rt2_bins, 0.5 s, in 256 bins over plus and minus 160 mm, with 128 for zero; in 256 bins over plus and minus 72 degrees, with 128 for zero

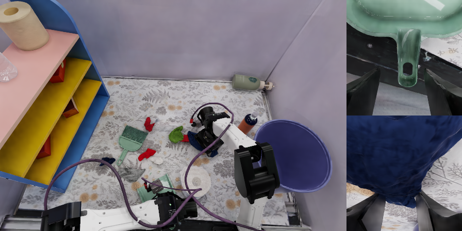R 341 -223 13, -1 -1 -100, 57 -82 0, 40. L 48 -30 53, 5 6 -100, 48 -88 -3, 58. Camera 48 -37 864, 49 0 -87, 2 -100 2

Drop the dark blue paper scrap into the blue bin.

0 128 128 128 128 128 128 255 128 126 133 127 128 128 82
